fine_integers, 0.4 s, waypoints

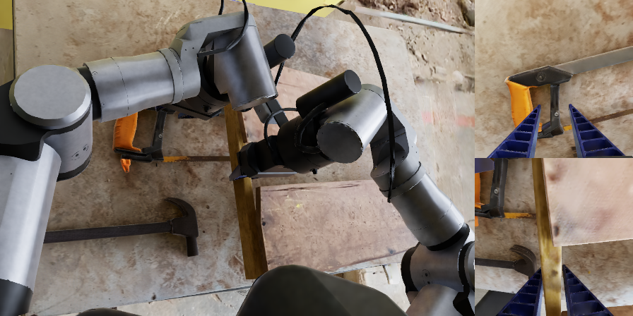R 379 -126 101, -4 14 -99, 37 -92 -14, 27. L 468 22 67, 14 0 -99, 8 -100 1, 42. Camera 71 243 860, 38 -40 -84, 18 -86 49
37902,-12602,10116,-29436,-5671,218,2685,46824,2170,6659,31281,1250,2251,4214

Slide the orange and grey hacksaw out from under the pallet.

37901,-12604,10114,-29442,-5659,223,0,46653,2089,1751,31341,1149,2120,4098
